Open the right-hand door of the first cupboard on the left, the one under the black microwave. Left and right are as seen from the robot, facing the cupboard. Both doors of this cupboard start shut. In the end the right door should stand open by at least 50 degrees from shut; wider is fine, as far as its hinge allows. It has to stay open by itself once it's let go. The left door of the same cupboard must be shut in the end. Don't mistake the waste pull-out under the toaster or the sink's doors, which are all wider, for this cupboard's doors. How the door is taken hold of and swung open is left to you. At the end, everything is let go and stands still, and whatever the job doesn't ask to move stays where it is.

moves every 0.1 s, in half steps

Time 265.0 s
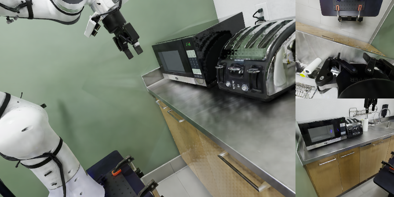C520 R480520418516599495448513584088e374447347

R497520512495494496460
R493540523491488490460
R489562537485482483460
R487576542481478479461
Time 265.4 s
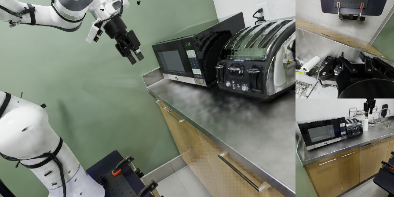C520 R479526422521598493443518580060e375447349

R485578541479478478471
R486578544480478476480
R488578543480478476490
R489574541480480476500
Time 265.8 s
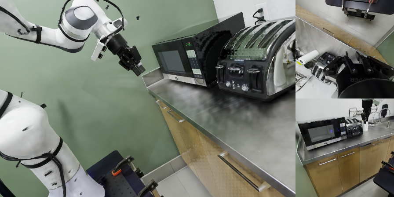C520 R477538428532594486437532571036e376446353

R490576544480480476500
R491576546481478477500
R492574544481478477500
R497576544481478477500
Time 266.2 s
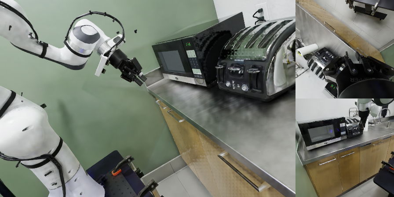C520 R474549435543589482434544560036e380445358

R499578543481480477500
R501576544483480480500
R501580548483480480500
R502580551483478480500
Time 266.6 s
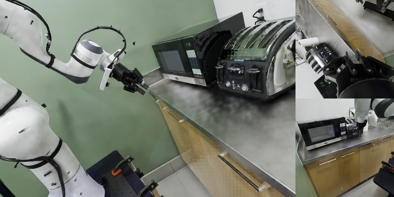C520 R472562441557580479433559545036e389444367

R503578555484480480500
R503578560484480480500
R507578561483480480500
R509576562483482480500
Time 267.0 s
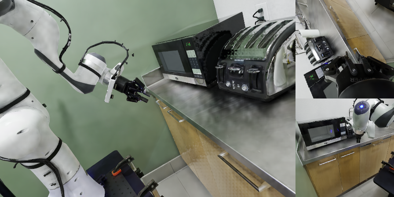C520 R471574447567571480435570531036e402446377

R508580564483482480500
R507584566483480480500
R504584567484480480500
R505586565483480478500
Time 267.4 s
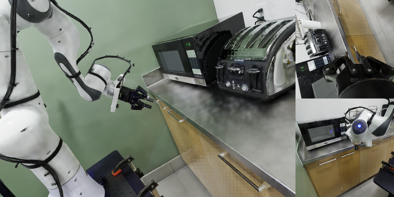C520 R471585454576562482440578516036e419453389

R510588565483480478500
R513586562483480478500
R518588560483480478500
R523590559482480475500
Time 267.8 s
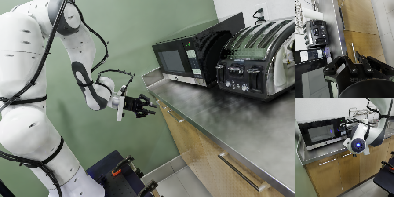C520 R471598461584553486447585502036e429465402

R526586557484480476500
R535586552485482479500
R544584549489486480500
R546570541492488484500
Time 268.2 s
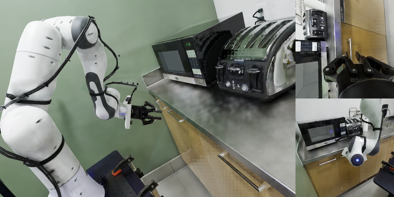C520 R475610466589545490455589490036e434477412

R554554531495494487500
R553538523498496490500
R553524518499498493500
R545516517499496493500
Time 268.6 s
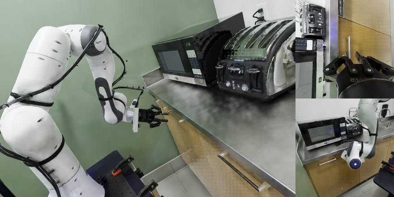C520 R482617467590541491458590489036e437485416

R537512516
R531510513
R528510512
R525510513
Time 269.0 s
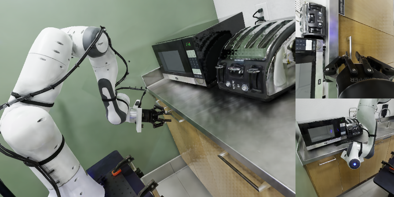C520 R486618467591540491459591488036e438487417

R525512513
R526512511
R524512510
R519510510
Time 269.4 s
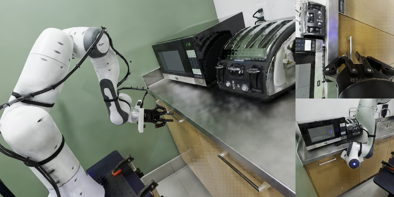C520 R488619467591539491460591488036e438488417

R514508513
R511506511
R510506513
R511504511
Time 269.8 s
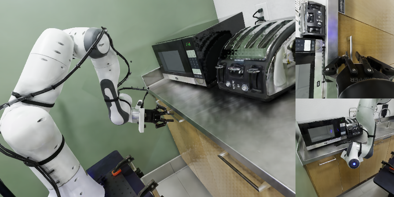C520 R489619468591539491460591488036e438488417

R511504511
R510504508
R506504507
R503502503
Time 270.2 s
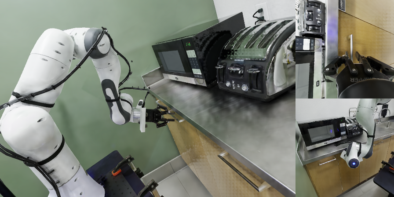C520 R490620469591540492460591488036e439488417

hold
hold
hold
hold
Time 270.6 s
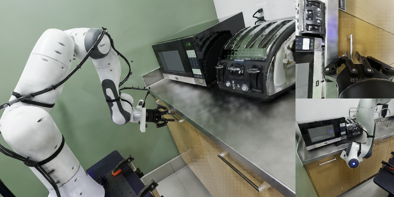C520 R490620469591540492460591487036e439489417

R500500500502500501464
R500500500502500501464
R500500500500502500468
R503498499500502500478
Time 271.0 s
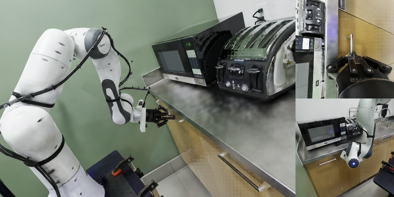C520 R490620469591540492460591487012e439488417

R501498498500502500487
R501502498500502500490
R488502493498494506490
R475502487495488511490
R454502474490476519490
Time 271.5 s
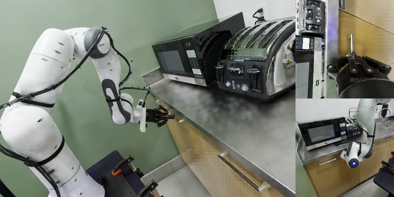C520 R490620469591541494459590486010e439487416

R434504461485464526490
R420504449479458530490
R412504437476456531490
R409504427472454531490
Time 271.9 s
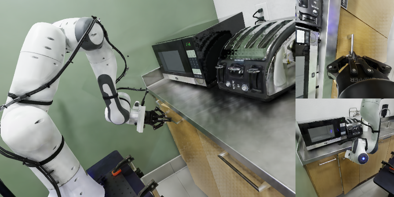C520 R483620465586550507453583471011e438479411

R410504421469454528490
R415504414466454525490
R421504410465456522490
R429504405464456519490
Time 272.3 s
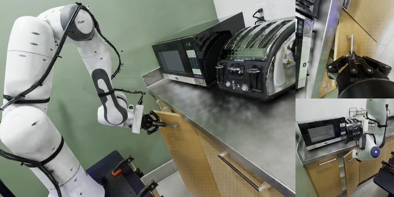C520 R474620457577561517454573449011e436470404

R435504403463456517490
R444504401461456514490
R449504398462456512490
R462504419470468509490
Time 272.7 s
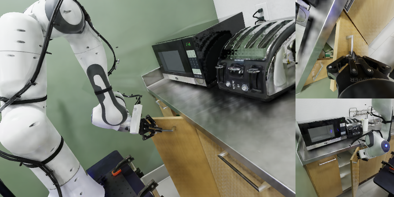C520 R467621446569569522463560429011e433464398

R470502422474472506490
R476502429474472504490
R479502432475474503490
R482502445480480502490
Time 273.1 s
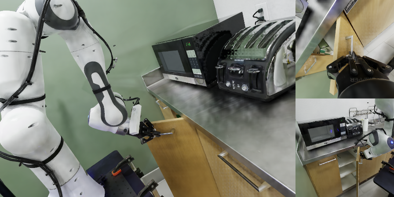C520 R465621439565572524472552419010e432462395

R485502448482482501490
R487502453485484500490
R490502457487486501490
R489502459487486501490
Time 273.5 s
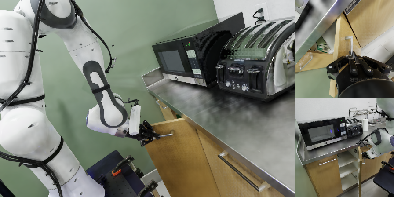C520 R464621435564573524479547414010e431460394

R491502459487486501490
R491502459487486501490
R491502459487488501490
R492502466488490502490
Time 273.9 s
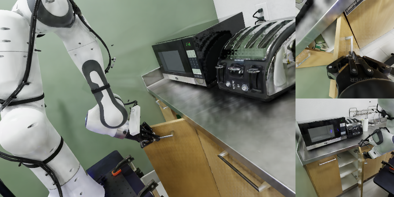C520 R463621432563574525484543411010e431460393

R494502474493494501490
R493502480495496502490
R493502482
R494502482
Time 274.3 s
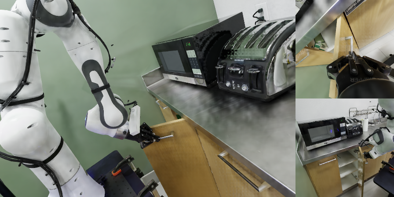C520 R463621431563574525485542411010e430459392

R494502482
R494502482
R494502482
R494502482
R494502482
R494502482
R494502482
R494502482
R494500482497500503522
R494500482497500503522
R494490478497500503521
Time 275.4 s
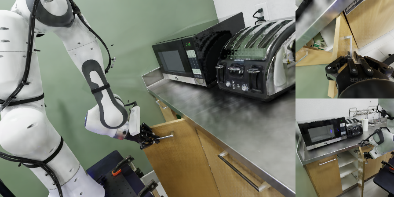C520 R463621430562575524485541410024e430459392

R498476480500500500512
R498446473
R498418469
R498388458
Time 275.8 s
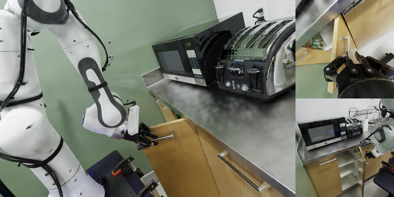C520 R461618426560577523485539409032e427456388

R499366450502502494500
R502388460503502493500
R505416472504504491500
R503448482503504493500
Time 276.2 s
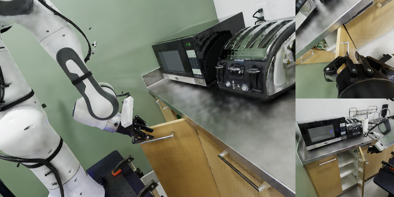C520 R461605422560576524487539409032e414448377

R503472488502506494500
R503484493502506496500
R504488495502506496500
R505488498
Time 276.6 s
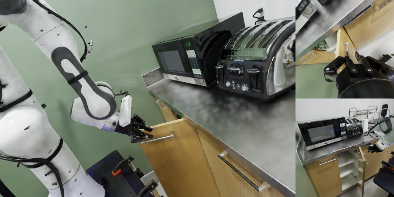C520 R461604421561576524486540409032e411447375

R504490500
R502492501
R499496502
hold
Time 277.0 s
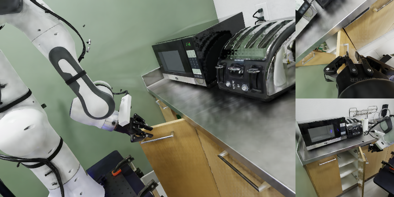C520 R462603420562575523485540410032e410446375

hold
R498500504
R498500504
hold
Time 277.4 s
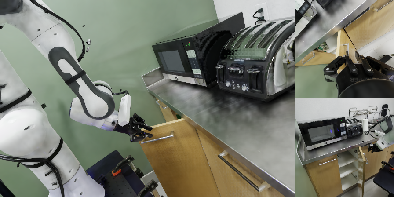C520 R461603420562575523485540410032e409446375

hold
hold
hold
hold
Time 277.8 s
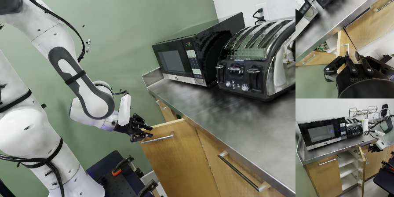C520 R461602421562575523485540410032e409446375

hold
hold
hold
hold
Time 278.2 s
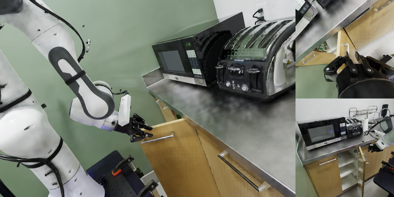C520 R461602421562575523485540410032e409446375

done
